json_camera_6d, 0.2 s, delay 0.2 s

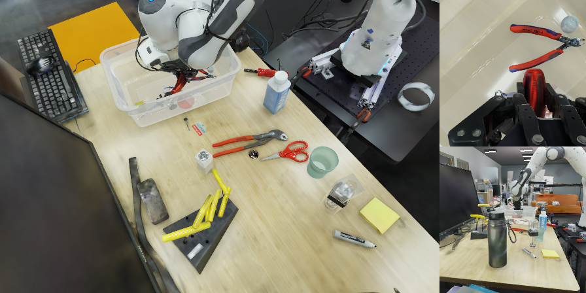R -120 -234 951, 9 25 97, 95 28 -16, 31. Camera 786, -2 -47 -88
{"arm": {"position": [-0.120, -0.234, 0.951], "rotation": [0.305, -0.929, 0.208, 0.948, 0.275, -0.159], "gripper": 0.031}}

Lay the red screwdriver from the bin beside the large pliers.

{"arm": {"position": [-0.121, -0.259, 0.892], "rotation": [0.477, -0.866, 0.152, 0.870, 0.441, -0.221], "gripper": 0.000}}
